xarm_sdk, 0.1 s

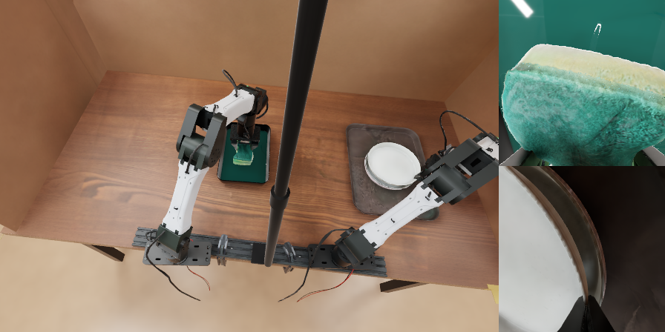R 274 -559 62, 23 30 -93, -58 -72 -38, 2. L 383 59 57, -7 7 -100, -2 -100 -6, 48. Camera -185 49 870, 52 -1 -86, 2 -100 2
right.set_servo_cartesian([274.4, -559.4, 62.1, -157.8, 0.5, -38.6])
right.set_gripper_position(21)
left.set_servo_cartesian([383.0, 59.4, 56.8, -176.3, 4.1, -1.1])
left.set_gripper_position(432)

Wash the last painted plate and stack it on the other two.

right.set_servo_cartesian([274.7, -558.6, 47.1, -155.9, 1.2, -38.5])
right.set_gripper_position(0)
left.set_servo_cartesian([375.7, 58.2, 37.6, -174.6, 5.0, -3.1])
left.set_gripper_position(397)
